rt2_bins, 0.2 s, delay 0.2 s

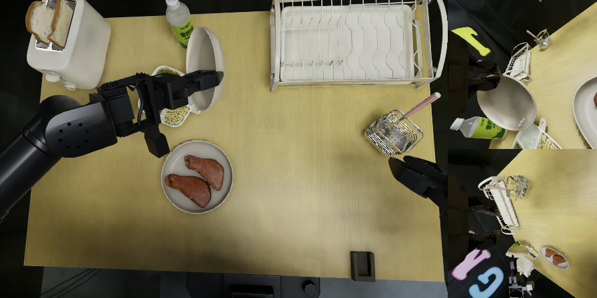R 348 -289 270, 62 44 -64, -10 86 49, 41. L 552 76 215, 46 -68 -58, 40 73 -55, 4. Camera 300 1 854, 12 9 -99, 1 -100 -9

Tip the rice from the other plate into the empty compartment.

0 128 128 128 128 128 128 141 128 128 128 128 128 128 255
